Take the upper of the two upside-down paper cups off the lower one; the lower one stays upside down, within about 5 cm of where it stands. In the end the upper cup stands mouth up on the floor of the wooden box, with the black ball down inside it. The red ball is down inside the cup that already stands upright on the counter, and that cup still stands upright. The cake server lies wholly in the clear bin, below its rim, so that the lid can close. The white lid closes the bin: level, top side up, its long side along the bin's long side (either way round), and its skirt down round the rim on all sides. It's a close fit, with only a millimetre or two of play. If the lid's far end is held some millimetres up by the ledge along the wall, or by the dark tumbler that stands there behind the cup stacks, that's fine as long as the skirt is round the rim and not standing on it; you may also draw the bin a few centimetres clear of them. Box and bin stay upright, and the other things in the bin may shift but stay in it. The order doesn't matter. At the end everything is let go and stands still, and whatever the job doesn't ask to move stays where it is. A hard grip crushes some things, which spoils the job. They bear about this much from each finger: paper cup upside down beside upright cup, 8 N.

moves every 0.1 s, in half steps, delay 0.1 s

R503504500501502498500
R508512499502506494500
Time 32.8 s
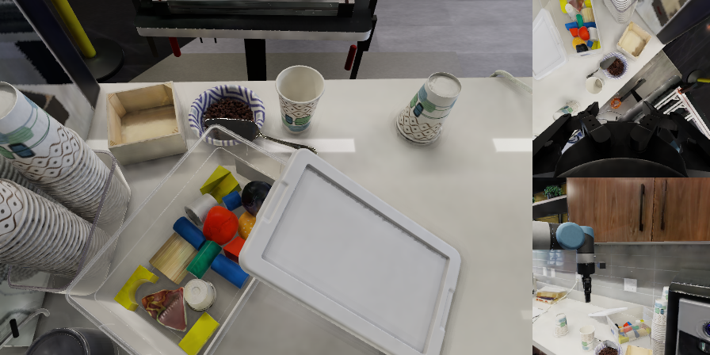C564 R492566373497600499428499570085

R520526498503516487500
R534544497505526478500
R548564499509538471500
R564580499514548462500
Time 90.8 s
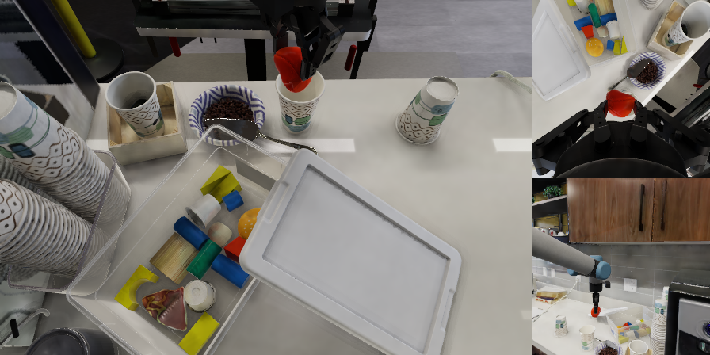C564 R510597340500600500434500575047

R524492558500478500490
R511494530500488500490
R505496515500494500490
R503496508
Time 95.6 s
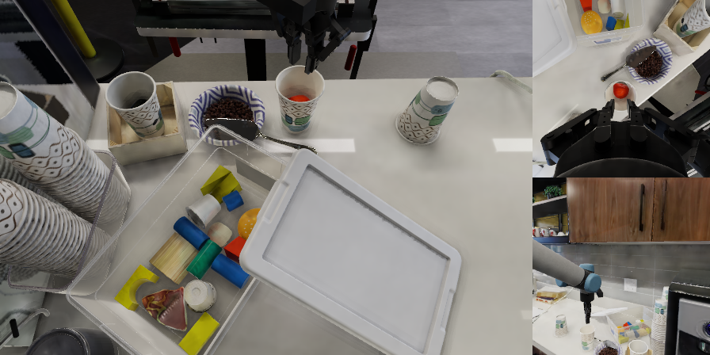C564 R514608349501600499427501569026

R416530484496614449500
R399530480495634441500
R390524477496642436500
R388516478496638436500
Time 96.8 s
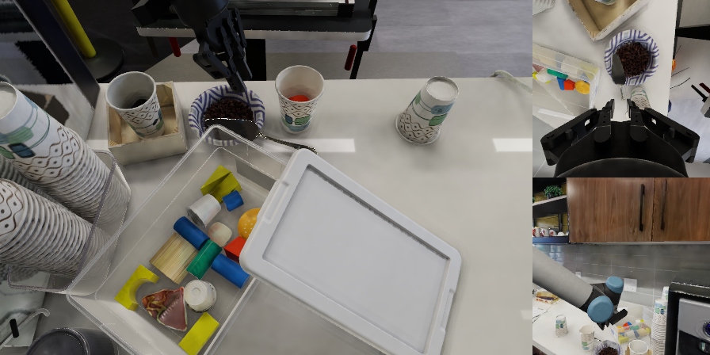C564 R489612344536589473529517594026

R500504503
R503504503
R502502501
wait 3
R502514494
R513546479
R528592461502500501500
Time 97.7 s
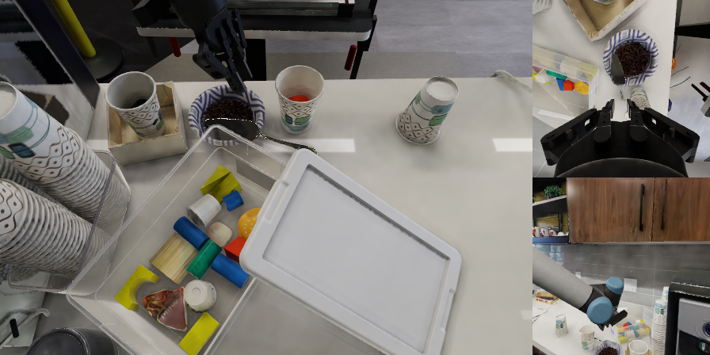C564 R489613344537589473530516594026

R548638449
R565668448503498503500
R576672457
R570646470
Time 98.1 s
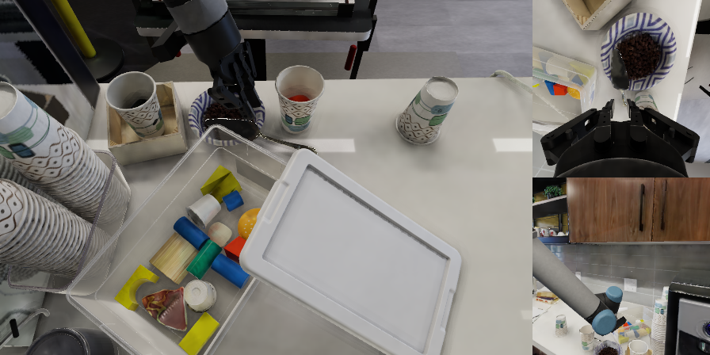C564 R494627338536589474530516594026

R551602483
R533562492
R518532497
R508516499
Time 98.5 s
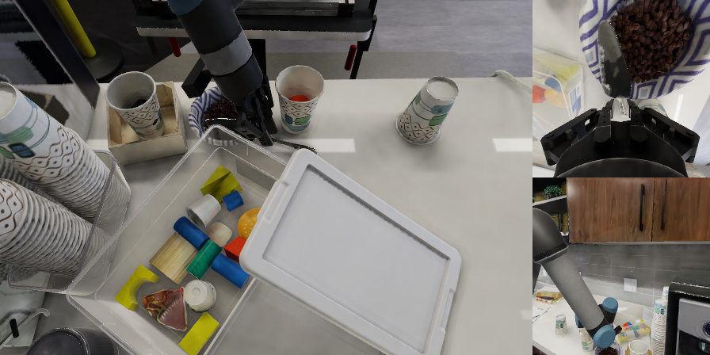C564 R501641336536590474529515594026

R503508500
R503504500
hold
hold
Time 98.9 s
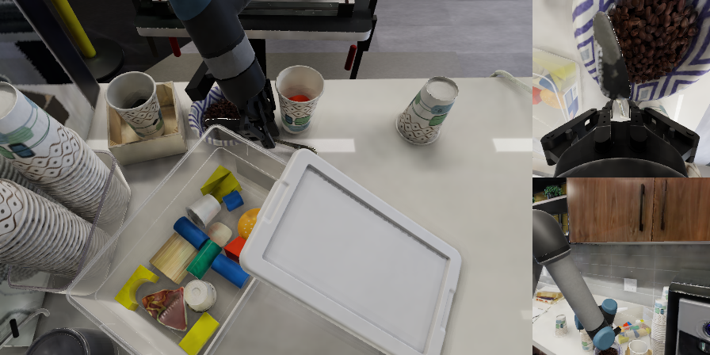C564 R501643336536590474529515594026

hold
hold
hold
R498500499500500500474
R500500500500500500474
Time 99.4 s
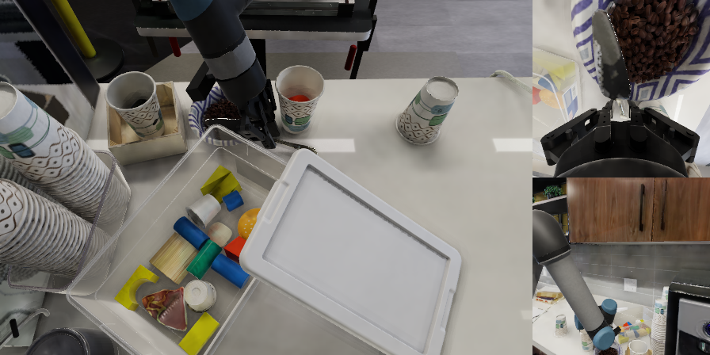C564 R502643336536590475529515594026

R500500500500500500474
hold
R500486500500500500485
R498472499500500500493
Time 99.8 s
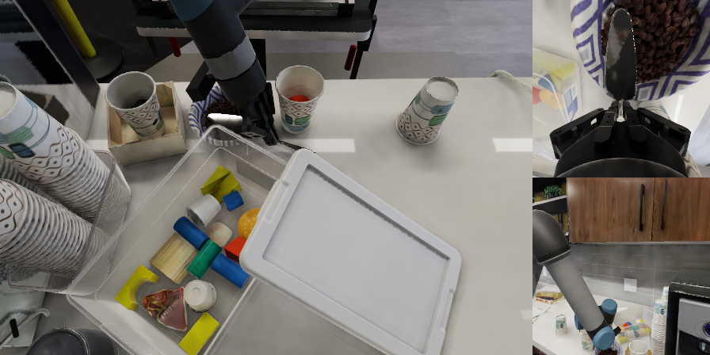C564 R502643336536590475529515594007

R484448500500500500493
R469426500500500500493
R470434498
R476450498
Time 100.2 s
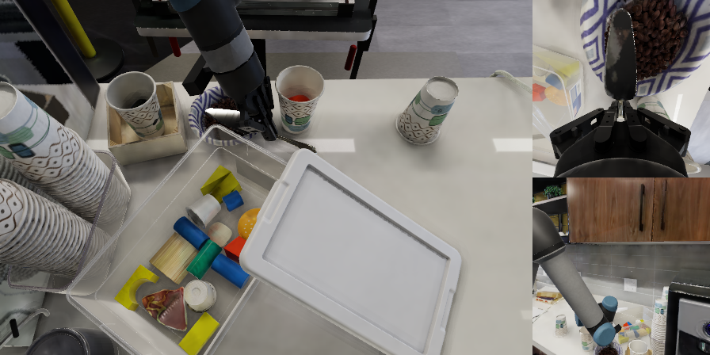C564 R500638336536590475529515595007

R484468497
R490482497
R493488496
R495492496
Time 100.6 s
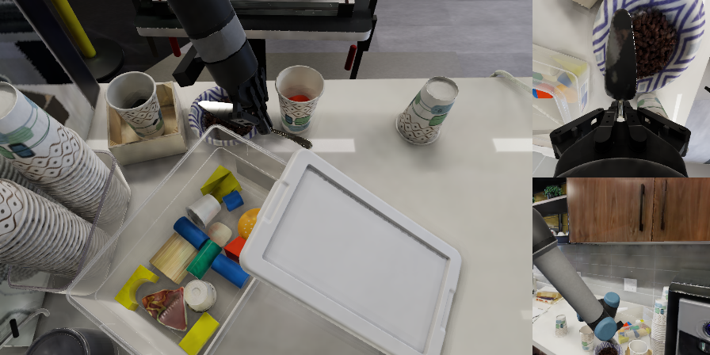C564 R498634336536590475529514595007

R495494496
R497496497
hold
hold
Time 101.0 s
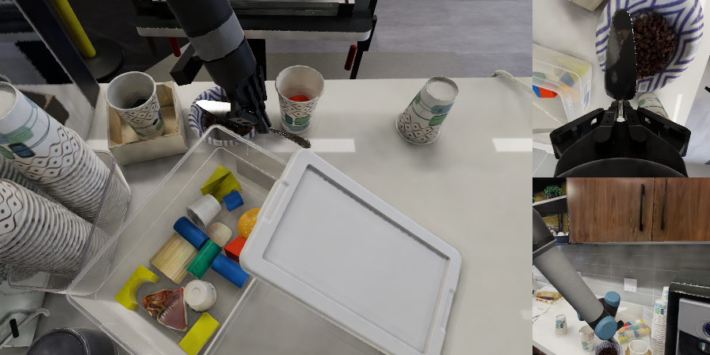C564 R498633336536590475529515595007

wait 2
R496484499500508500493
R479444497498526499493
R460392497498548496493
R443348502495568493493
R441330507495574490493
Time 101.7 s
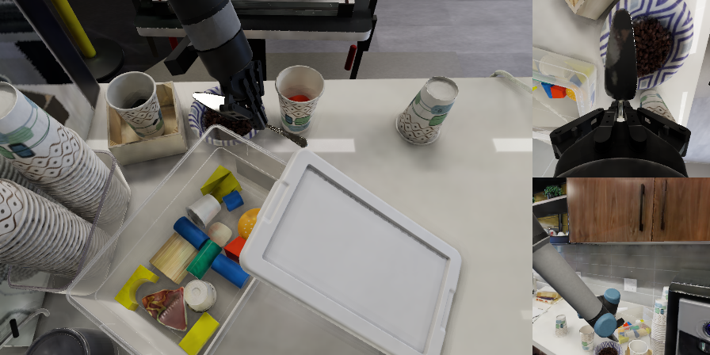C564 R495627335534589471538515591007

R450348512495566490493
R467392511495548493493
R481434510497530495493
R490466505497516497493
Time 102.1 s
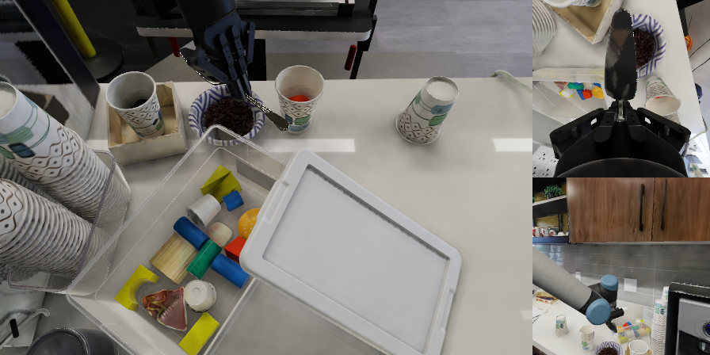C564 R489609336527588461561516577007

R496484505498508499493
R500494503
hold
hold
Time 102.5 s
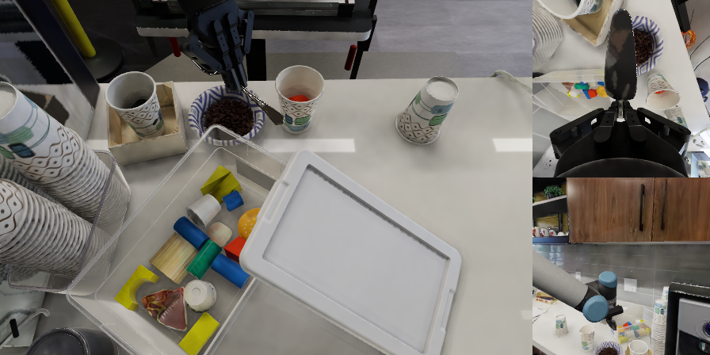C564 R488605336526587458565516574007

R502504501
R502504501
hold
R498502499
R495502496503504500493
R491502489504508498493
R484502481507516498493
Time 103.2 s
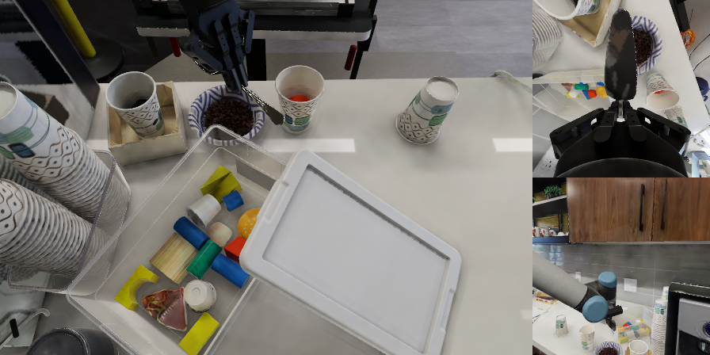C564 R488606336526587458566515574007

R479502472508522499493
R473502464511530499493
R467502456513538500493
R463502448513544500493
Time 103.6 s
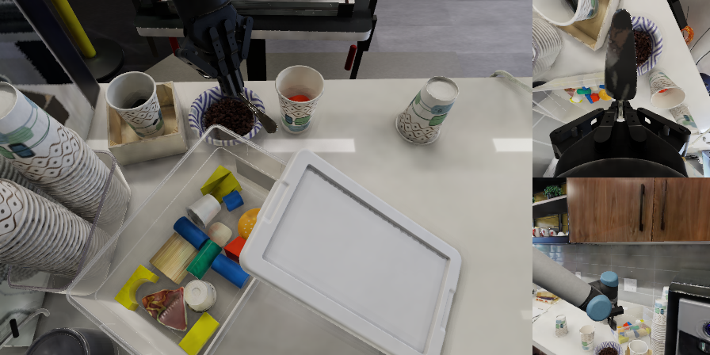C564 R486606334523589460572512568007

R460502439513550500493
R456502431513556500493
R454504424511560499493
R454504419510566501493
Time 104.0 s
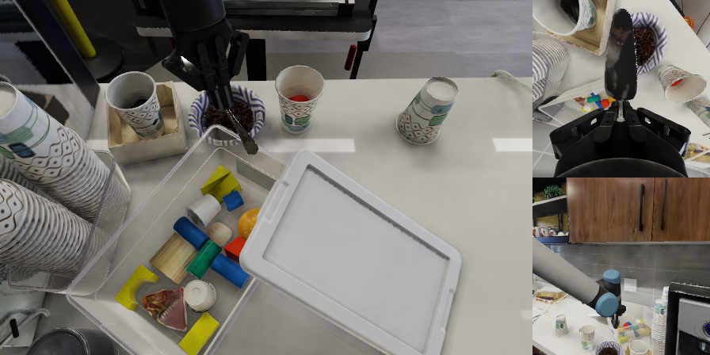C564 R482607327515591461585508553007

R453506413508570499493
R454506409506572500493
R456506404503574500493
R458506401498576499493
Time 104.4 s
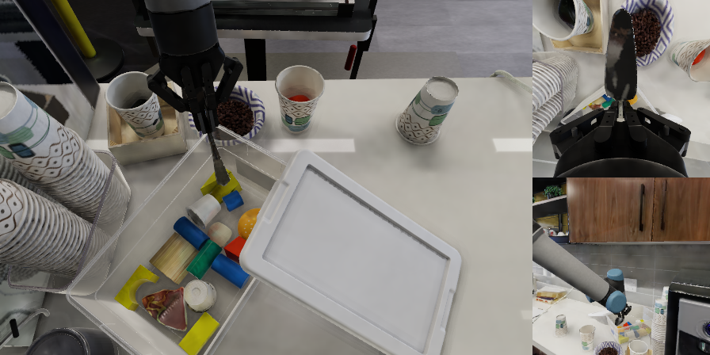C564 R476608318505593462596506527007

R461506401496578499493
R465506399493578499493
R468508399490578499493
R472508400487576500493
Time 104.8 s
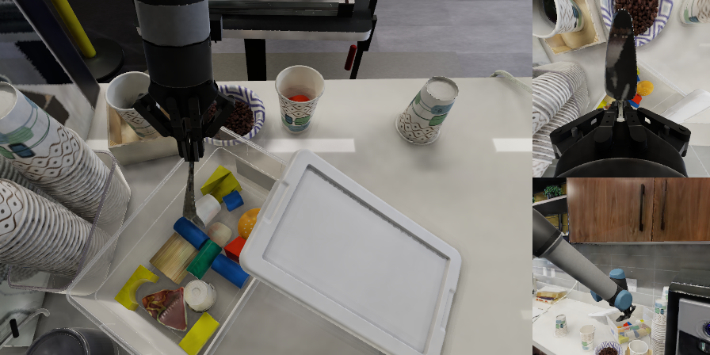C564 R471609306493592462600506495007

R477508404483574499493
R481508408481570497493
R486506412480566499493
R489506417479562497493
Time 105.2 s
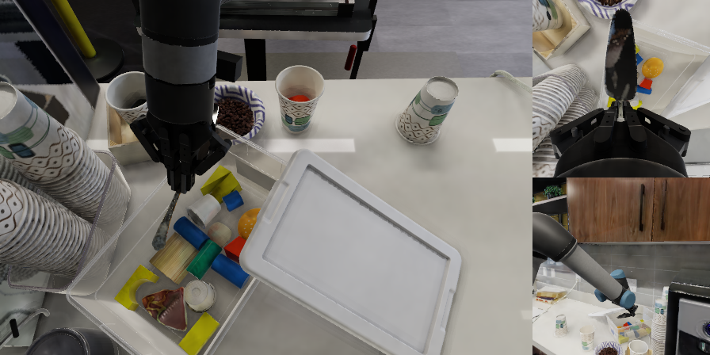C564 R468611295481590461593504464007

R492506423479558497493
R495504432480552496493
R497504439481544497493
R499502449484538497493
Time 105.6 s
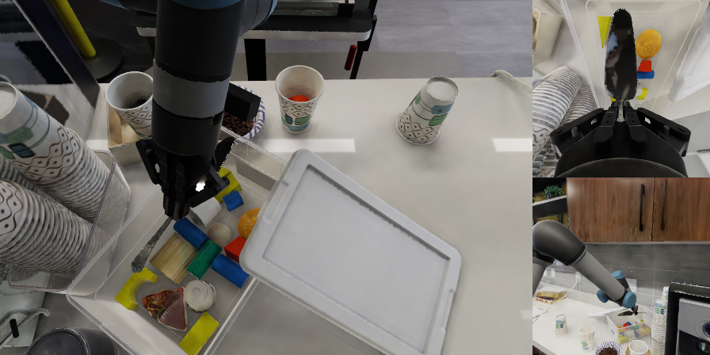C564 R467612286473587460582499442007

R499502457486530498493
R500500469490522499493
R500500479493514499493
R499498486496508499493
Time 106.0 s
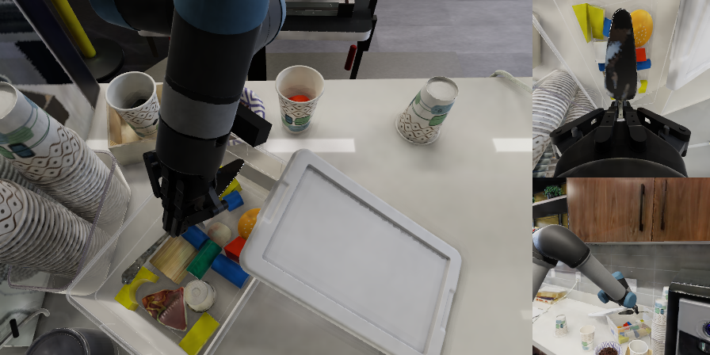C564 R467613281468585459573495432007

R499498492
R500498494
R500498494
R500498494
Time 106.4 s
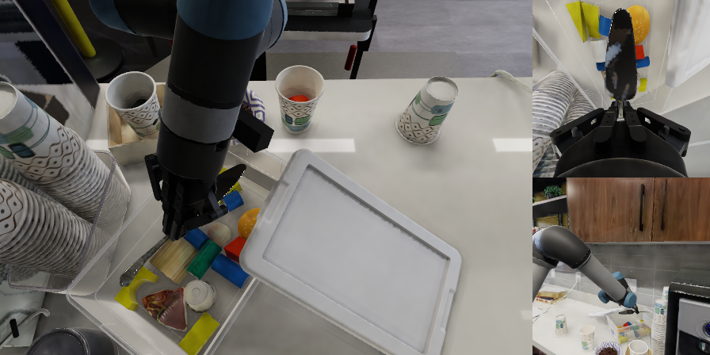C564 R467613280467585459571493430007

R500498497
hold
hold
hold
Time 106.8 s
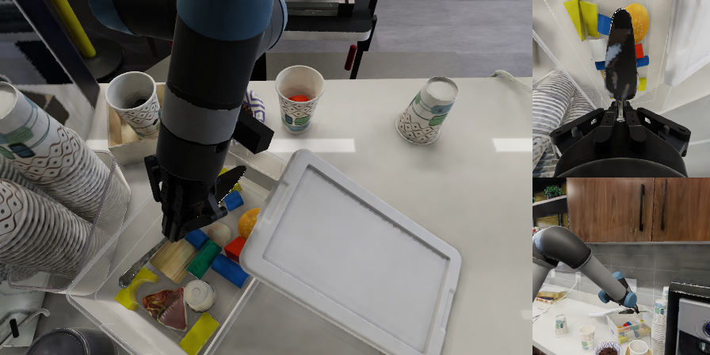C564 R467613280467585458571493430007

hold
R500530497
R498598496
R500664497500502497493
R500682500
R502648504
R502602507
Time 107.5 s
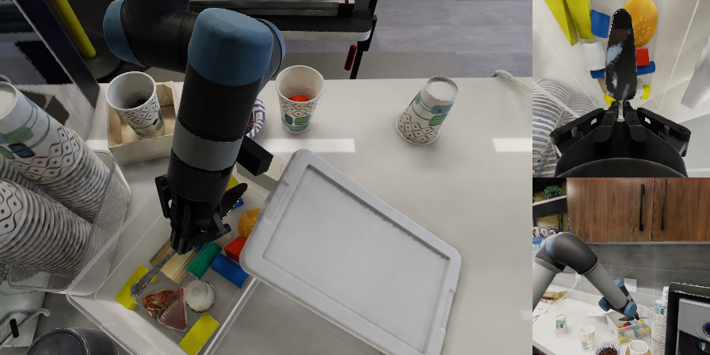C564 R467627279467585458571493430007

R500558506
R500532506
R499518504
R499510504
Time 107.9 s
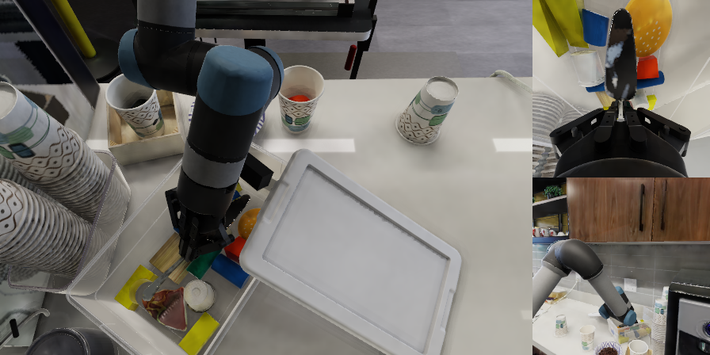C564 R467636279468585458571492430007

R499506504
R500504503
hold
hold
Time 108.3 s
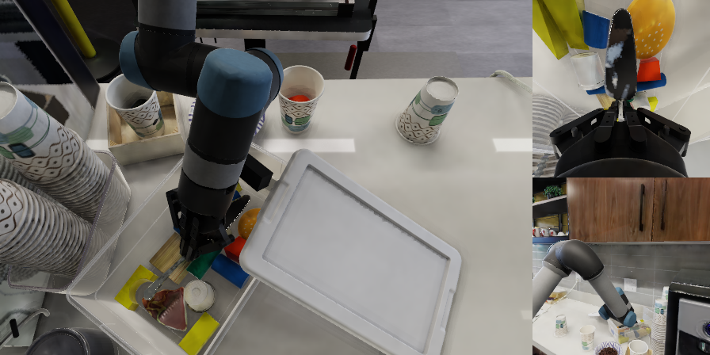C564 R467637280468585458570492429007

hold
R500496500498500499536
R500494500498500499536
R500494500498500499536
